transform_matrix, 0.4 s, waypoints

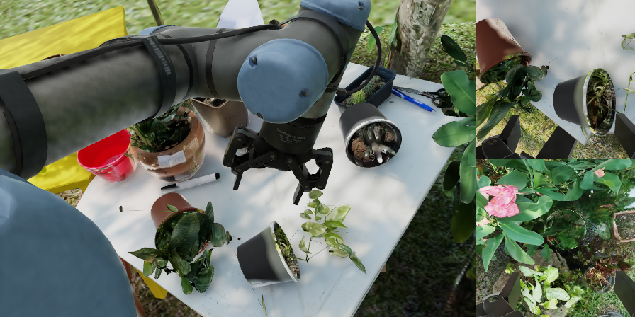R 374 -376 420, 46 -3 -89, -2 -100 3, 88. L 398 236 162, -22 39 -89, 17 -89 -43, 88. Camera 0 0 713, 59 39 -71, 32 -92 -24
right matrix: 0.886 -0.018 0.464 0.374 -0.003 -0.999 -0.035 -0.376 0.464 0.029 -0.885 0.420; gripper: 0.088
left matrix: 0.960 0.168 -0.223 0.398 0.246 -0.887 0.390 0.236 -0.133 -0.430 -0.893 0.162; gripper: 0.088

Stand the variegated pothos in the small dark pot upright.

left matrix: 0.964 0.145 -0.225 0.394 0.241 -0.837 0.491 0.214 -0.117 -0.527 -0.842 0.136
